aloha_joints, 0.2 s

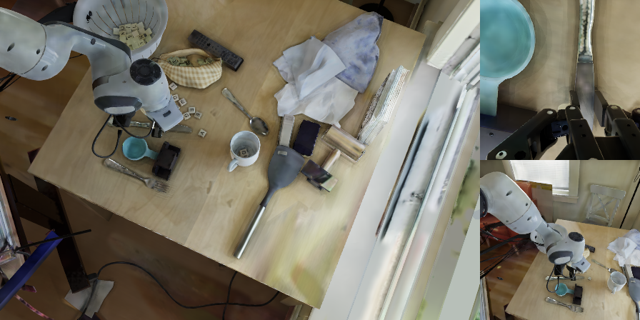R joints 8 37 -12 -118 14 152 16, 578 -50 15, -1 0 -100, 49 87 -1, 22. Camera 572 -611 1395, 12 26 -96, 92 -39 1
[0.138, 0.640, -0.214, -2.051, 0.241, 2.651, 0.281, 0.25]

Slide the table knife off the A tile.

[0.145, 0.613, -0.220, -2.066, 0.231, 2.647, 0.295, 0.00]
